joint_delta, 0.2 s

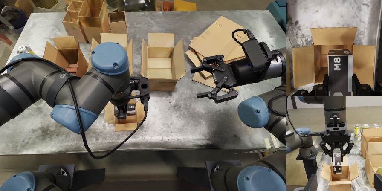R joints -72 -69 -136 -32 154 -55, 301 -173 348, -5 94 -34, 100 5 -1, 87. L joints -122 -81 -116 -73 91 55, 276 61 201, 0 0 -100, -100 -5 0, 37. Camera 72 -7 749, 43 -2 -90, -2 -100 1

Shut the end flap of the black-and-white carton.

R500500500500500500501 L518476503483475519487
